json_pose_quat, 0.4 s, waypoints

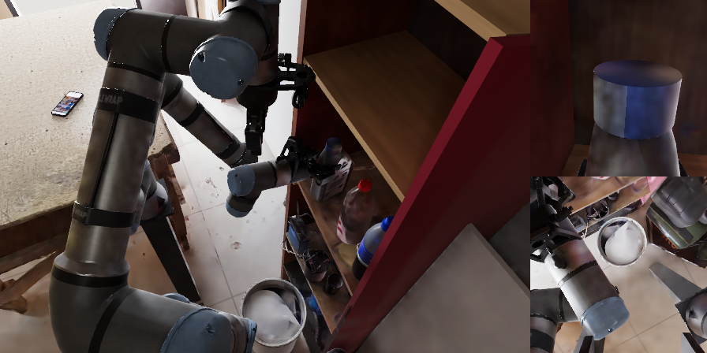R 298 -94 638, 0 0 -100, -49 -87 0, 63. L 558 -15 362, 96 7 -27, 9 -100 4, 56. Camera 113 -574 1194, 23 56 -80, 92 -39 0
{"right": {"position": [0.298, -0.094, 0.638], "rotation": [0.002, 0.968, -0.252, 0.001], "gripper": 0.063}, "left": {"position": [0.558, -0.015, 0.362], "rotation": [0.009, -0.795, -0.049, -0.604], "gripper": 0.056}}

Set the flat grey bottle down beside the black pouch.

{"right": {"gripper": 0.064}, "left": {"position": [0.556, -0.015, 0.365], "rotation": [0.007, -0.793, -0.050, -0.607], "gripper": 0.087}}
